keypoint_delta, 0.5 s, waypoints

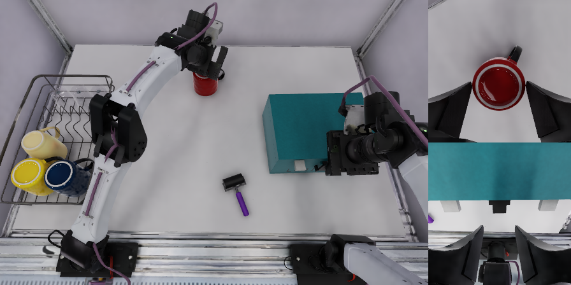R 310 584 201, -1 96 29, 100 0 2, 50. L -30 640 570, 29 76 58, 89 0 -45, 86. Camera 728, 0 90 43, 100 0 0

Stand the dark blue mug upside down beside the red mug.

R500500500495500500504500500 L487464492505490515490495505
